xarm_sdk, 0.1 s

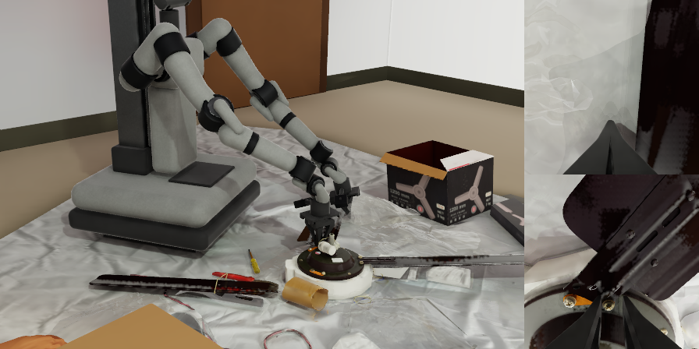R 513 -105 87, 1 1 -100, 62 79 2, 17. L 520 255 21, 26 3 -97, -95 -14 -26, 0. Camera 951 -1698 896, -34 88 -34, 93 36 0
right.set_servo_cartesian([512.7, -104.9, 87.0, 179.1, -0.2, 141.8])
right.set_gripper_position(160)
left.set_servo_cartesian([519.6, 255.3, 20.8, -164.9, -0.4, -81.6])
left.set_gripper_position(0)

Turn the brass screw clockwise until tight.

right.set_servo_cartesian([512.3, -107.3, 83.3, 179.3, 0.1, 141.1])
right.set_gripper_position(140)
left.set_servo_cartesian([519.4, 255.3, 20.9, -164.9, -0.4, -81.6])
